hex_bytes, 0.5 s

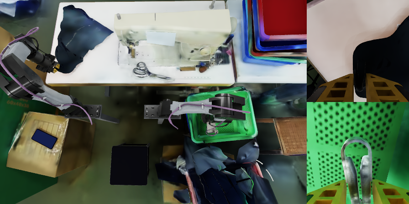R 354 1069 101, 13 99 4, -99 13 -11, 23. L -590 816 373, -3 100 5, 41 -3 91, 9. Camera 873, -2 98 20, 100 2 0

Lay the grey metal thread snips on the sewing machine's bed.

8067E07678077D479FFE5800800800800800800FFF
